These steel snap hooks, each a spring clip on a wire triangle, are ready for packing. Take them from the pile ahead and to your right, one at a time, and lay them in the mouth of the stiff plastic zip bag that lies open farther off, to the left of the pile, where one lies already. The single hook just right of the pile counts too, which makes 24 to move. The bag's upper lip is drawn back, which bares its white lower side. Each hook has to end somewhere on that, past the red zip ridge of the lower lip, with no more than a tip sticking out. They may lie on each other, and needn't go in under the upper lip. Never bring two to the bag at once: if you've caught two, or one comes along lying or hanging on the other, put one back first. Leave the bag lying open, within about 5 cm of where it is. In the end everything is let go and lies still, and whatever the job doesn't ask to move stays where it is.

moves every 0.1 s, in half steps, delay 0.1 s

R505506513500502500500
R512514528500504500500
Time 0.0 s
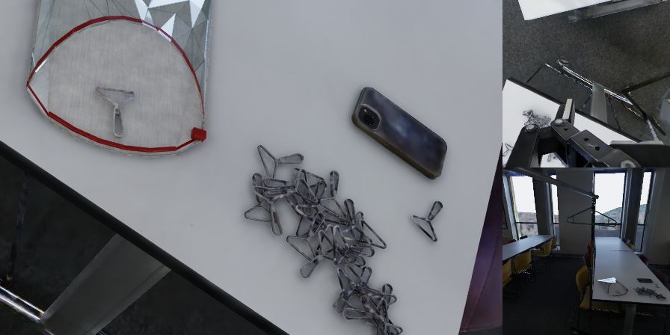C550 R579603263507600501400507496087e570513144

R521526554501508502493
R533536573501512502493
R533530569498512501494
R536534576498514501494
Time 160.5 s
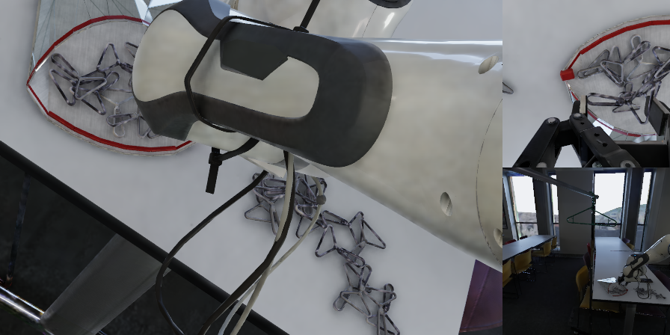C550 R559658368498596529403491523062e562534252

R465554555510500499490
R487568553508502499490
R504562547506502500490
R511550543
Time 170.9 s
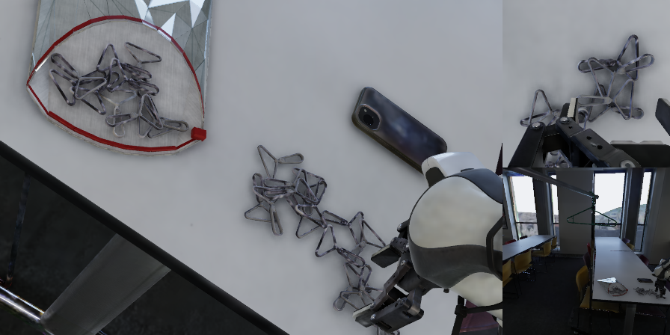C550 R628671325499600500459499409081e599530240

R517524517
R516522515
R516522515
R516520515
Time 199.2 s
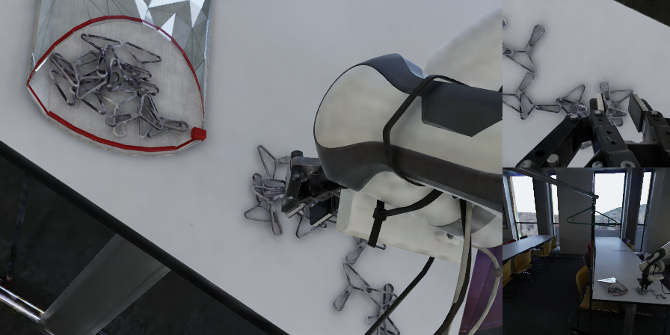C550 R600658337501600501400500505031e578525243

R585496459
R583496460503498501500
R583496460501498502500
R582498462501498502500
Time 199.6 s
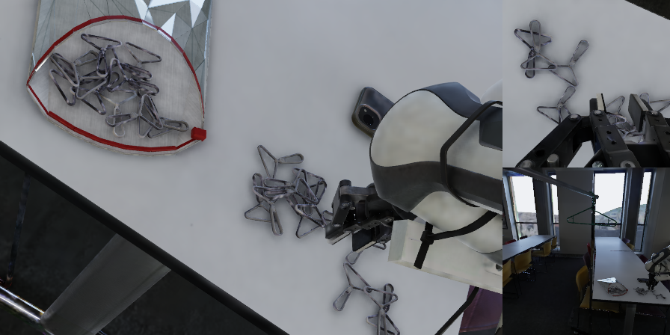C550 R614658333500600500400500507031e583524242

R573498466501498502500
R550498474
R541500477
R532500482499496503500
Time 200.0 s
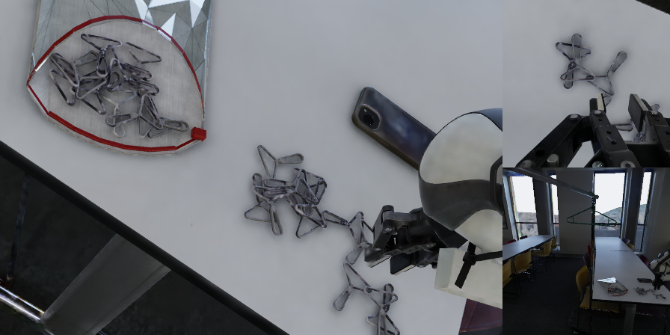C550 R626658328501600500400501509031e587524240

R530502483
R528502484
R525502487499496503500
R518502491
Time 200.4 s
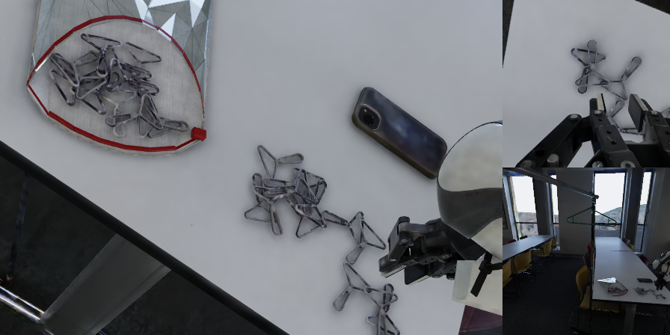C550 R631658326501600500400501510031e588524240

R517502494
R517502494
R519504493
R521504493499496503500
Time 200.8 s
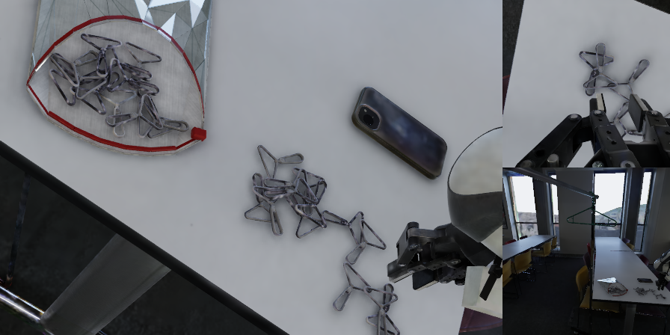C550 R633658325501600500401501510031e589524239

R515504495
R510504499
R506506500
R503506501
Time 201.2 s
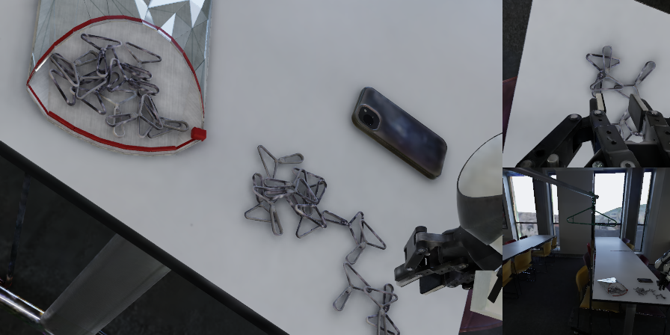C550 R635658324501600500401501511031e590524239

R503506501
R503506501
R504506501
R503506501
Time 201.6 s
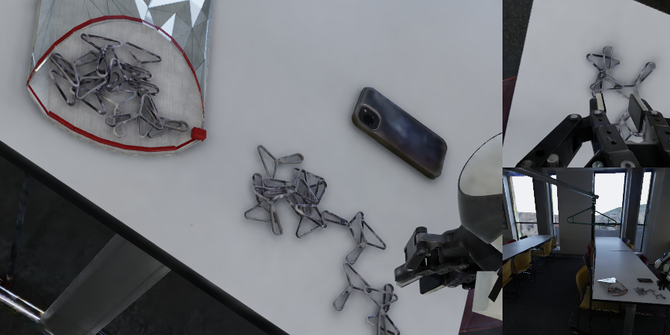C550 R635658324500600499400500510031e590525239

R501504502
hold
R496500501
R496498501
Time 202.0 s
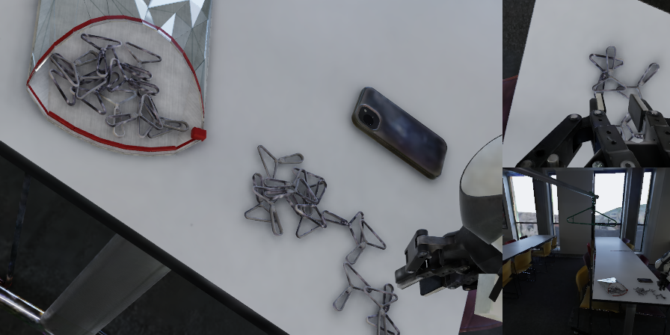C550 R636659324500600499400500509031e591525239

hold
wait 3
R498502488
R497506480
R496512465
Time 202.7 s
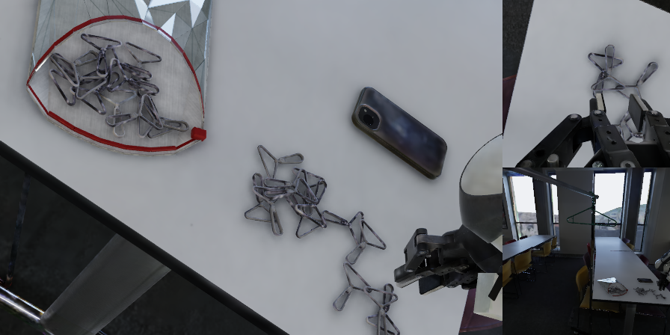C550 R636659324499600499400499509031e591525239

R493518451
R492522441
R492524435
R492512448
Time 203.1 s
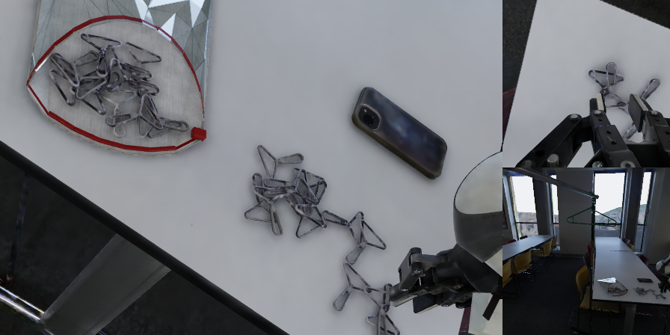C550 R636662320498600498400499509031e591525239

R491514457505500496500
R492512465505500496500
R492514471505500496500
R494514477505500496500
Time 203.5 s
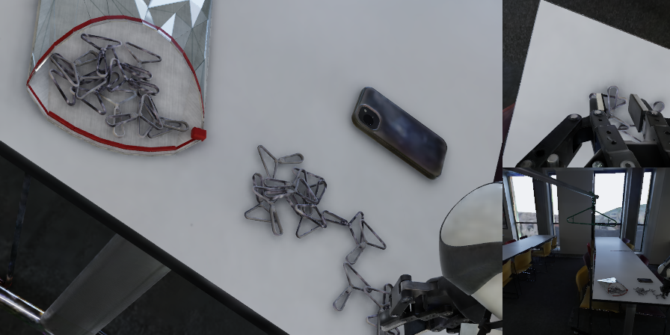C550 R635667313498600497400499509031e592525238

R496514484505498496500
R499516490506498498500
R500514494
R501518496
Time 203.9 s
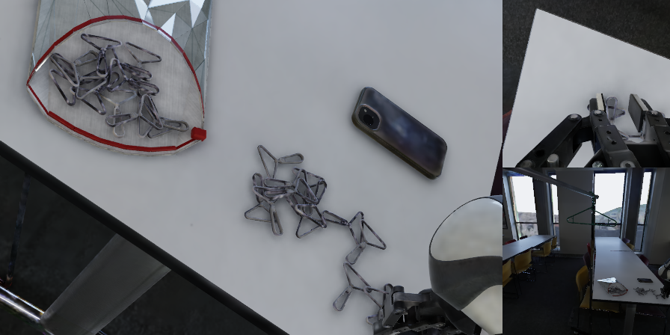C550 R634669311499600498400499509031e592525238

R501520497
R499520498
R499516498
R500512500
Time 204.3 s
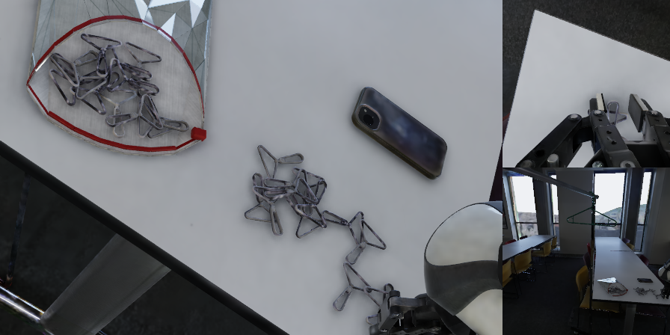C550 R634671311498600498400498509031e593526239

R500510500
R500506500
R502506499
R502504499
R502504499
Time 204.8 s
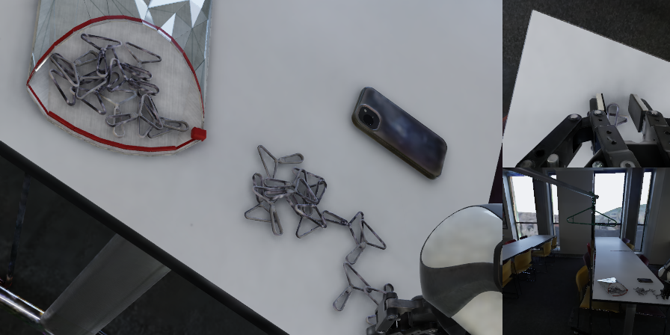C550 R634672311498600498400499509031e593526239

R499504498
hold
hold
hold
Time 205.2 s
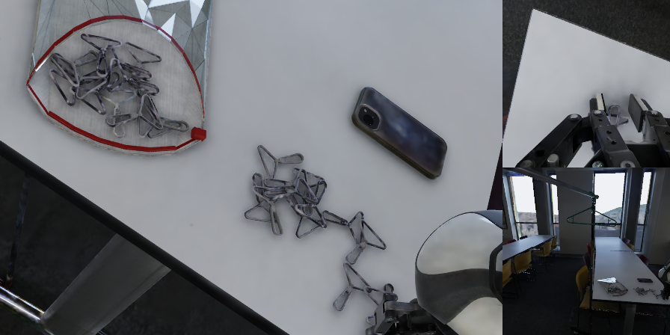C550 R634673311499600500400499509031e593526239

hold
hold
R500498500500500500469
R500498500500500500469
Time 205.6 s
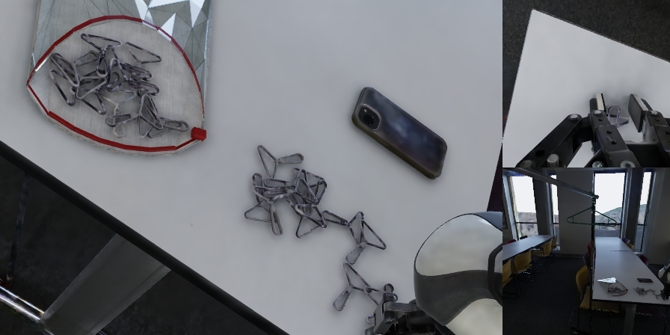C550 R634673311499600500400499509030e593526239

R500498500500500500473
R500498500500500500483
R500498500500500500488
R500498500500500500488
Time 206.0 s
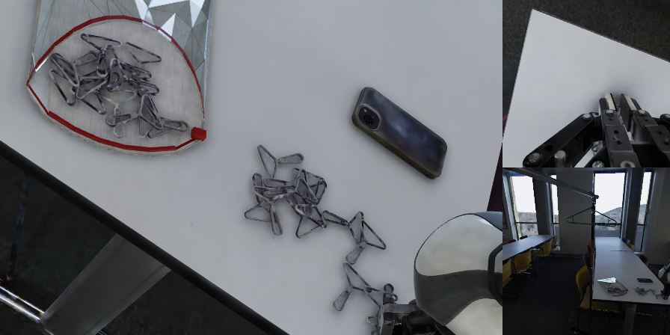C550 R634673311499600500400499509012e593526239

R500498500500500500488
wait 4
R500490500
R500480500
R500462500
R498446501
R482430504
R466420506
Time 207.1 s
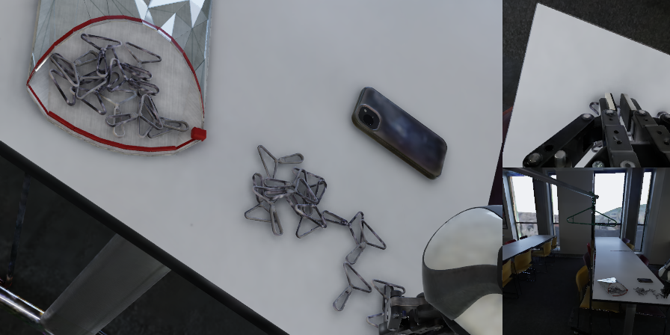C550 R635670312500600501400500508012e593525238

R449426512
R441440515
R443458512494504500490
R451472507494506500490
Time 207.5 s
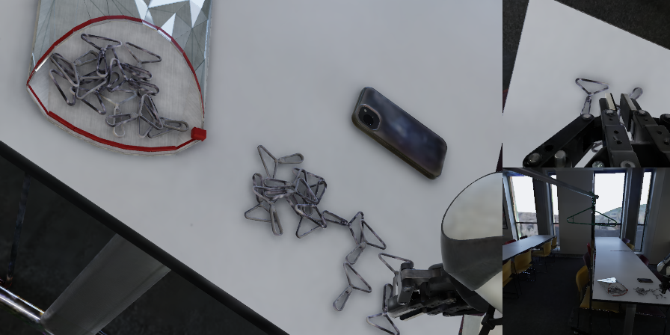C550 R630659316500600502400499506012e588520234

R463480503494506500490
R472484499494506500490
R478486497495506498490
R480484499495506498490
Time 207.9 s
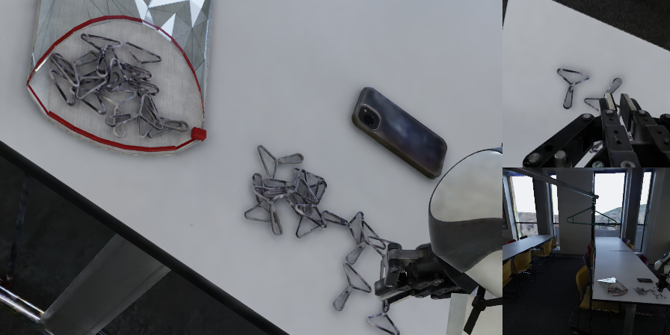C550 R624656319499600502400499506012e586519234

R480484499495506498490
R480484499493506498490
R482484498493506498490
R488488496493506498490
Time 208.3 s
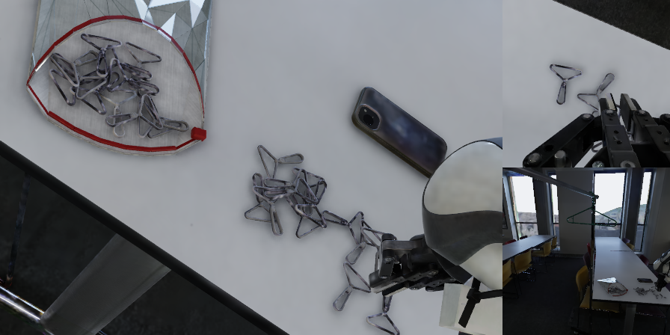C550 R621655320499600502400499507012e584518234

R494490494495504498490
R497492492495504498490
R499494492495504498490
R499494492495504498490
R499494492495504498490
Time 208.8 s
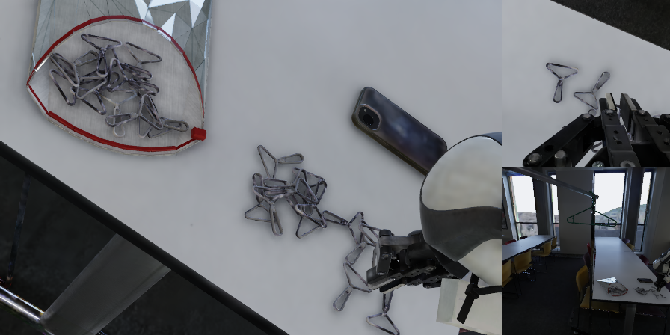C550 R620654320499600502400499507012e584518233

R499494492495504498490
R500494494
R501496497
hold
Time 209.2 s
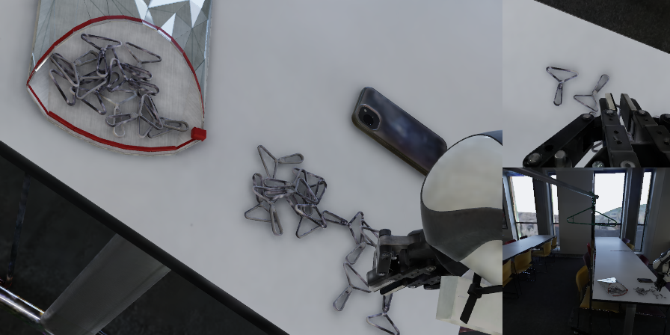C550 R620654320499600500400499509012e584518233

hold
hold
hold
hold
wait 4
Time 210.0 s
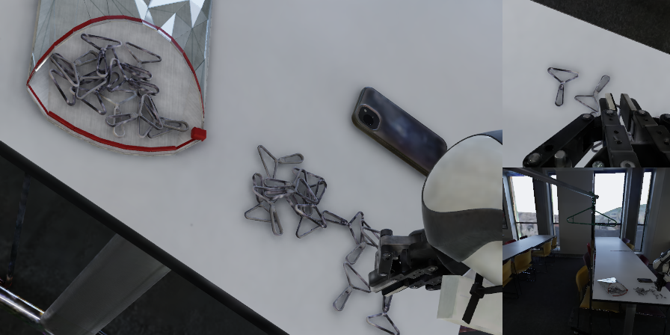C550 R620653319500600500400500509012e583517233

R486504507
R473504514
R448506527502496499490
R428508536503494501490
R443508531
R438510535
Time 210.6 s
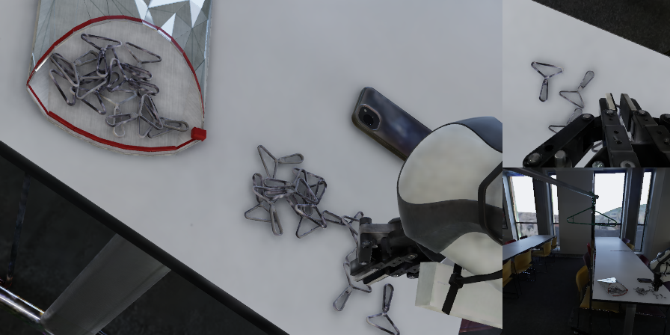C550 R613653322500600500400500507012e581517234

R436512540504496501490
R429514545504496501490
R418516550506494500490
R415518554506494500490
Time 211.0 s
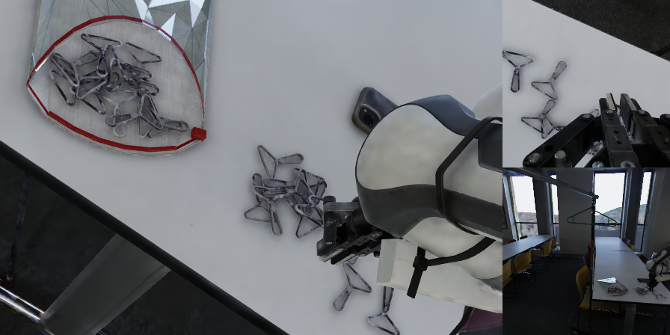C550 R602653326500600500400500504012e578518235

R416520556506496500490
R416520557506496500490
R417522559506496500490
R417522559507494502490
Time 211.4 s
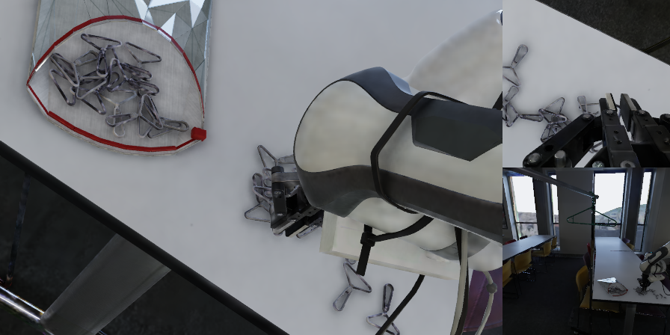C550 R589654332500600501400500501012e574519237

R418522561507494502490
R419522565509494501490
R420524567509496501490
R421526571507496502490
